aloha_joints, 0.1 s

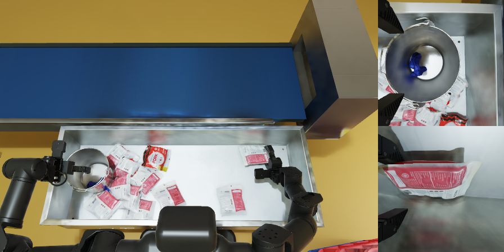R joints -35 -47 78 -40 11 -12 -5, 535 -453 53, 72 6 -69, 69 7 72, 81. L joints 27 83 28 -96 94 75 11, 366 523 282, 18 0 -98, -3 -100 0, 108. Camera 24 -20 1510, 43 1 -90, 0 -100 -1
[0.469, 1.453, 0.493, -1.675, 1.644, 1.316, 0.187, 1.00, -0.618, -0.819, 1.370, -0.695, 0.186, -0.205, -0.095, 0.75]

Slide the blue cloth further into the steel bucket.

[0.469, 1.453, 0.493, -1.675, 1.644, 1.316, 0.189, 1.00, -0.620, -0.819, 1.367, -0.695, 0.185, -0.206, -0.099, 0.74]
